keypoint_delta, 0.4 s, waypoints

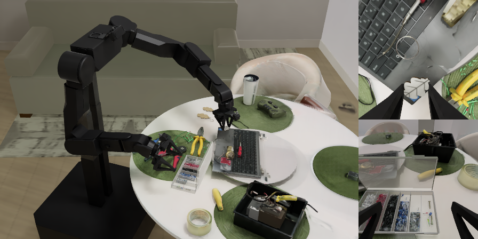R -14 1123 1328, 89 34 -30, -32 1 -95, 99. L 226 1145 1614, 12 99 -12, -85 3 -52, 34. Camera 1244, 0 56 83, 100 0 0

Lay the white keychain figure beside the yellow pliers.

L482505575530498517470501485
